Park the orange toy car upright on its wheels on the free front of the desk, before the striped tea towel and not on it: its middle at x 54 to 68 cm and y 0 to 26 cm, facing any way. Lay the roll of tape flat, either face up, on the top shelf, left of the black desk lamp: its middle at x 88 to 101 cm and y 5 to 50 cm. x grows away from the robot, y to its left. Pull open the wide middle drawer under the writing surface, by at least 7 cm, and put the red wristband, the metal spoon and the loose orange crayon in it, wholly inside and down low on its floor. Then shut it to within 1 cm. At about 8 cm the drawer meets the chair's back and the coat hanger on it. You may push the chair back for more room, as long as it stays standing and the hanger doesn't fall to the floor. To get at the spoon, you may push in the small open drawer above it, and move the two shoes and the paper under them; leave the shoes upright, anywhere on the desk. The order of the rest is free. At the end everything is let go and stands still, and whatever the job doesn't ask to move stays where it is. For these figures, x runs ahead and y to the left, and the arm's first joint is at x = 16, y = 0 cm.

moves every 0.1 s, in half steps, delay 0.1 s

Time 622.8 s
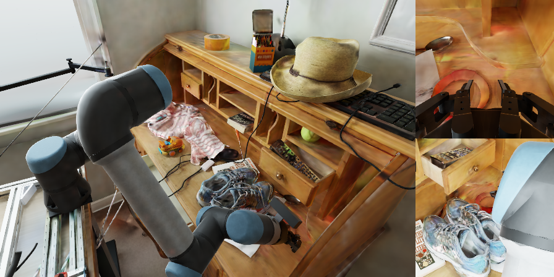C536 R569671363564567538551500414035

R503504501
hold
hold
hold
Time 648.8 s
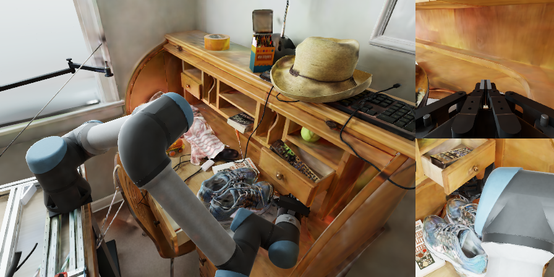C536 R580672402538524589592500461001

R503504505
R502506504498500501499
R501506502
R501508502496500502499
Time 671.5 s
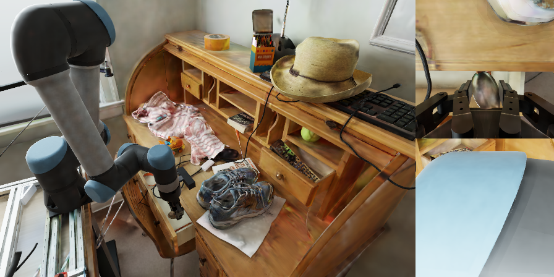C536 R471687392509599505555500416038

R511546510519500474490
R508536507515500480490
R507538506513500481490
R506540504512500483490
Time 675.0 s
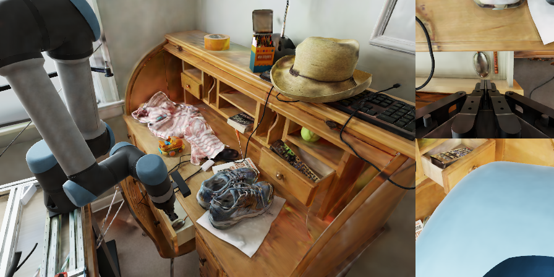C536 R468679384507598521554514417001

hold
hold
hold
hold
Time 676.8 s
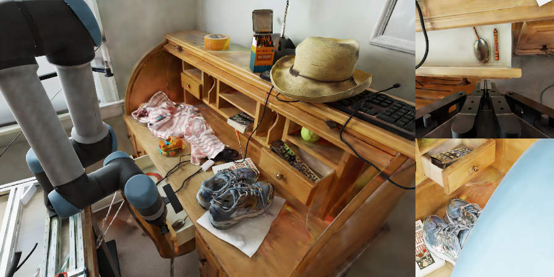C536 R461682376503595532553526419001

R494538487516502501499
R498544490517504503499
R500546491519504502499
R500548491519504502499
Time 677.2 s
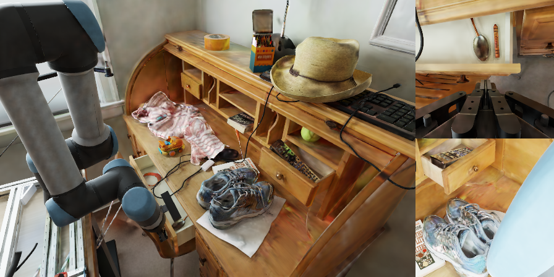C536 R460687375503592538552531420001

R500548491519502502499
R501542493516502501499
R511532499514504498499
R521522508513504494499
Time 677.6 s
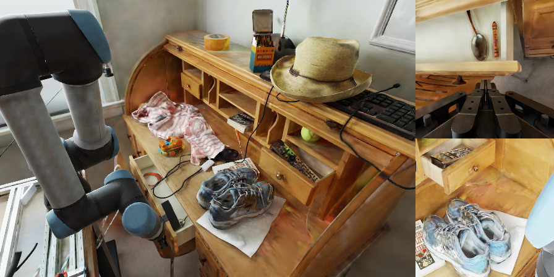C536 R460692374502589545551538422001

R529516515512506492499
R536512521511506490499
R540510523511506490499
R542508524513506490499
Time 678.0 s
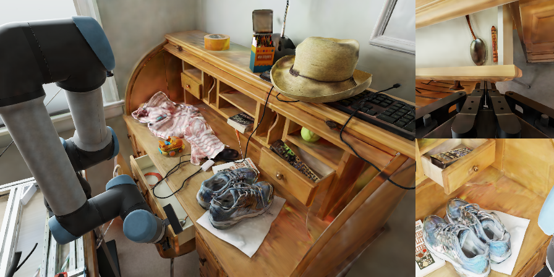C536 R463694376506587549550540423001

R543508526513508490499
R541508525511506490499
R541506525510508489499
R541504525510506489499
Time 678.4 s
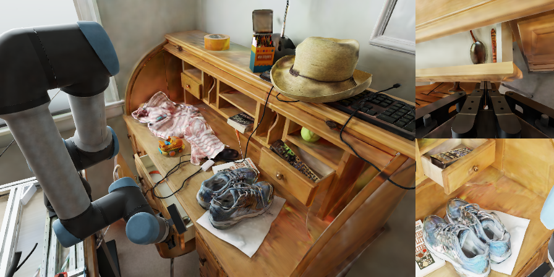C536 R467695379511584553550542424001

R541504525509508487499
R543504526509508487499
R543502526509508487499
R544502528509508487499
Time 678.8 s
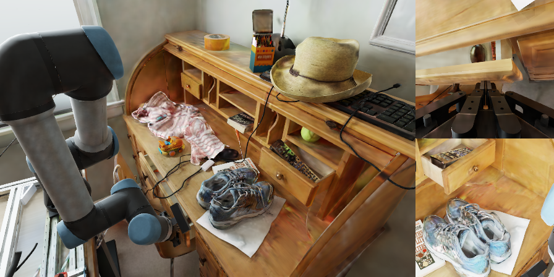C536 R472695382517581556549542424001

R544502528509506487499
R541502525507506488499
R535502523506504490499
R531502519504502494499
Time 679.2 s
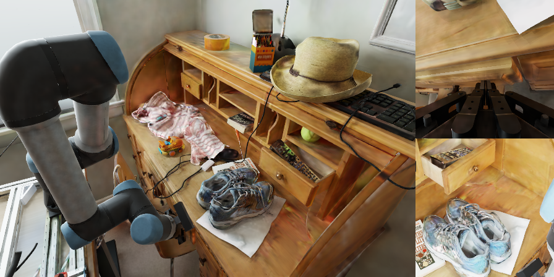C536 R477696385523578558549542424001

R512466488
R493432457
R483396431493498503540
R477372414486496507540
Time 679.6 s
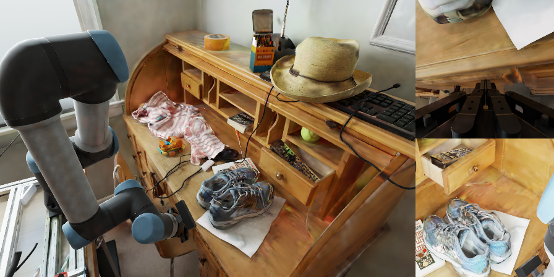C536 R479693385524577559550542424001

R478356406477492513540
R480346406470488516540
R486380427476490514540
R486376427472488515540
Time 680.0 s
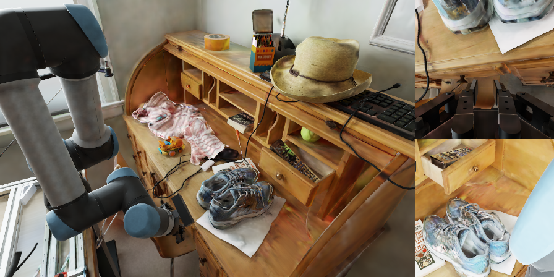C536 R477677375519582553550539423030

R486372427470488516540
R490398441475490512540
R493426457482494509539
R494454474489496505527
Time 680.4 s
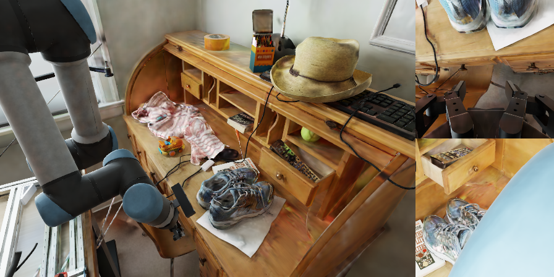C536 R475663367512589545551533421065

R498476486495498503514
R498486492496500502506
R500492496
R501496497
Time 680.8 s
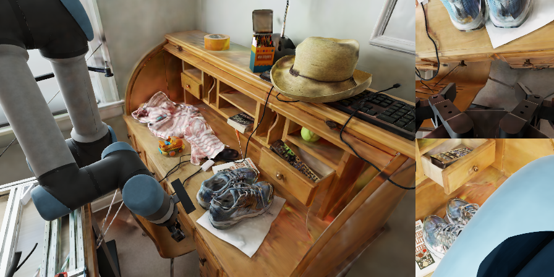C536 R474659364510590542552531420085

hold
hold
hold
hold
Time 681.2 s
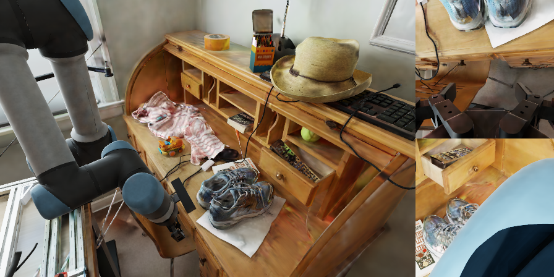C536 R475659364510591541552531420085

hold
hold
hold
hold
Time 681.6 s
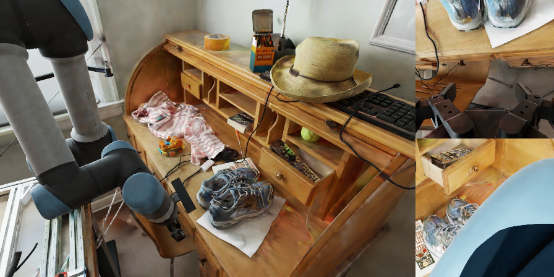C536 R475659364510591541552531420085

hold
hold
hold
hold
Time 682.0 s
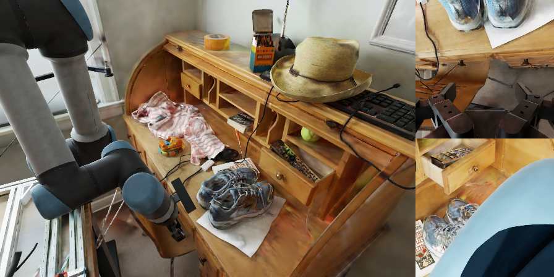C536 R475659364510591541552531420085

hold
hold
hold
hold
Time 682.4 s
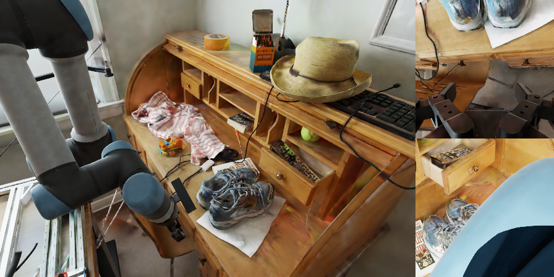C536 R475659364510591541552531420085

done
